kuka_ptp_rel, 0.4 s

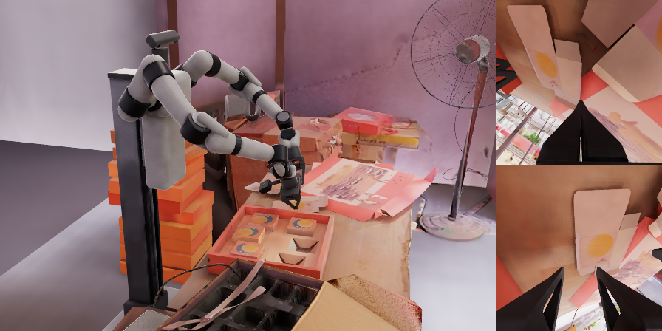R joints -52 19 -66 -69 -70 -42 -24, 479 30 54, 15 42 -90, -19 90 39, 47. L joints -38 63 -55 -104 -64 -27 -28, 457 191 67, 38 -29 -88, -19 91 -38, 0. Camera 906 -1661 824, -32 88 -34, 94 34 0

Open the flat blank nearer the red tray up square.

R: PTP_REL {A1 0.84, A2 -1.11, A3 0.00, A4 0.97, A5 -0.97, A6 0.48, A7 0.18}
R: GRIP(47.3)
